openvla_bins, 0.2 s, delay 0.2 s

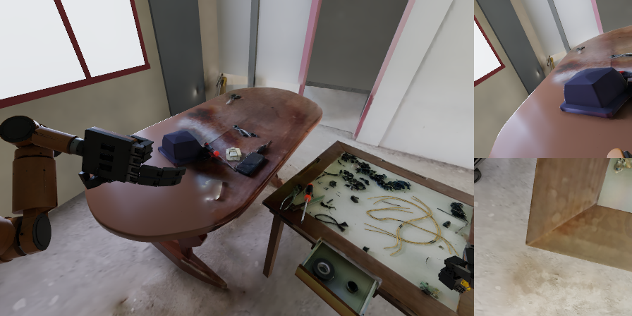R 679 375 608, 8 86 50, -97 19 -18, 29, tips -93 -78 145, -99 -117 145, -64 -120 143, -37 -90 42, -19 -109 35. L -313 16 693, 1 -9 100, 96 -29 -4, 151, tips -94 46 167, -183 208 115, -160 232 110, -37 91 42, -19 109 35. Base. Camera 739, 1 -80 -60

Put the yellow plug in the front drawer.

117 121 136 132 116 125 47 128 128 128 128 128 128 128 128 128 128 128 128 128 128 128 128 128 128 128 128 128 255 128 128 128 128 128 128 128 128 128 128 128 128 128 128 128 128 128 128
